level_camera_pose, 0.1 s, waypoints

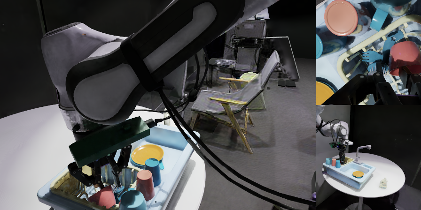R -110 399 422, 14 99 2, -84 13 -53, 28. Camera 497, 0 43 90, 100 0 0
R473600355514599502416513447028

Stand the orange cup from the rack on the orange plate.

R473600355513599502416512447000
